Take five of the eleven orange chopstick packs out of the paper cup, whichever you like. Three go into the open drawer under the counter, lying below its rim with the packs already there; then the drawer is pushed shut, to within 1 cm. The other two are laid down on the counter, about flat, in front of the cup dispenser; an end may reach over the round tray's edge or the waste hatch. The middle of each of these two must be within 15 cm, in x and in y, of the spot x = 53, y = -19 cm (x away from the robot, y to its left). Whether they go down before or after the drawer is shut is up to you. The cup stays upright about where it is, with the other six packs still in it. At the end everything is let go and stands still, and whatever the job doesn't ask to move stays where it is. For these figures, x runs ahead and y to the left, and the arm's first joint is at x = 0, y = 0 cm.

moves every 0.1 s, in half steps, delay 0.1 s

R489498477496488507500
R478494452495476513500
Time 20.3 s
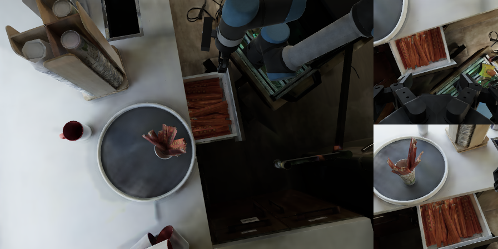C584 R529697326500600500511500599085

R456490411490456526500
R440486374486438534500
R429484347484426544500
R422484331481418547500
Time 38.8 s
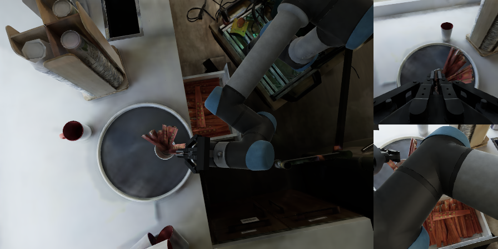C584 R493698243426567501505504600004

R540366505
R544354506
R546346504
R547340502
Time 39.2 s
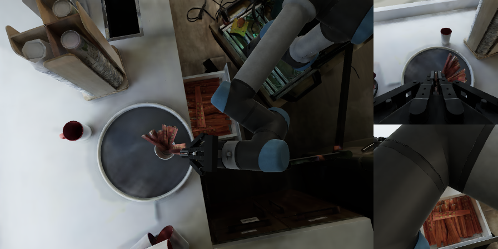C584 R497684243426567501505504600004

R549336501
R543356499
R539376500
R528410502
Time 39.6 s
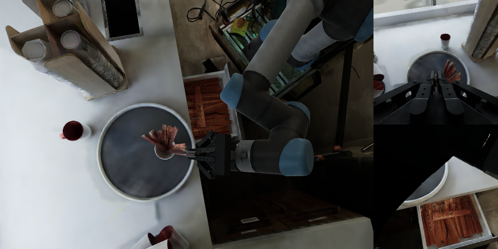C584 R501667243426567501505504600004

R520442502
R512464501
R508480500
R506486499
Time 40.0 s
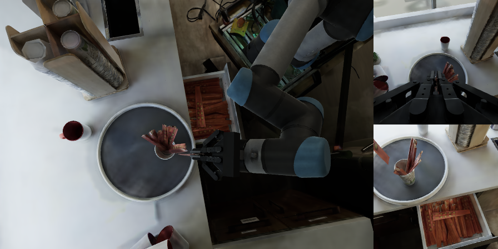C584 R504659243426567501505504600004

R506490501
R504492501
R504494501
R502496500
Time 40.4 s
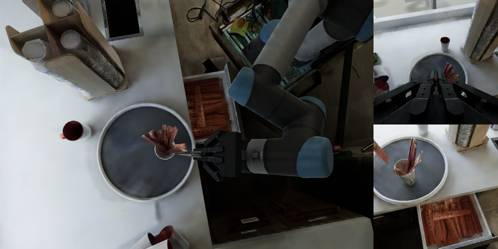C584 R504658243426567501505505600004

hold
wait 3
R521482505502498498496
R543462509507496497496
R577470523521488488496
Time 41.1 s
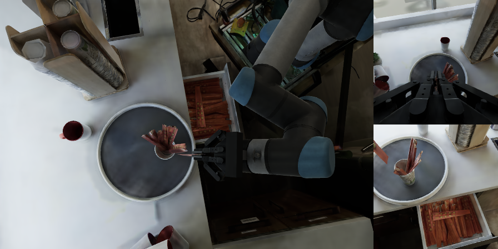C584 R505657243426567501505504600004

R602482537535478479496
R599542550550468470496
R589596562562460462496
R569648568569454458496
